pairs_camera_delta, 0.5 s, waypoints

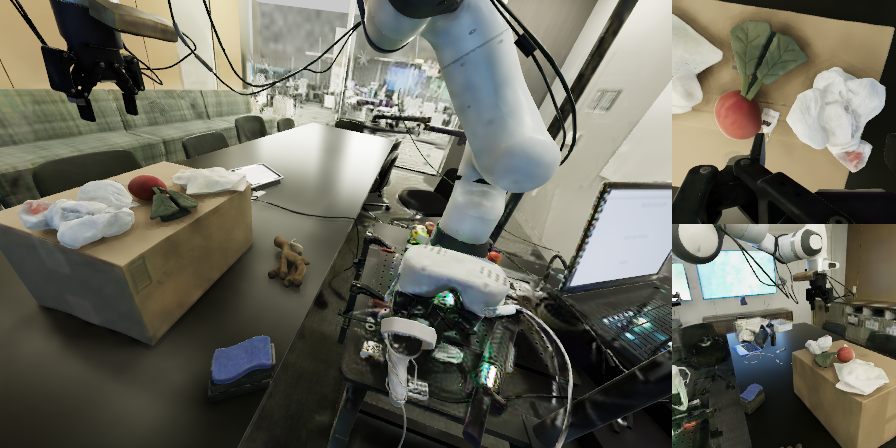R -424 -202 454, -22 82 53, -11 52 -85, 87. Camera 627, 15 -84 -52

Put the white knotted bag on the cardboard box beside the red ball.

position x=+80 y=-25 z=+11 rotation rx=-2.0 ry=+6.0 rz=-1.3 grip=+1
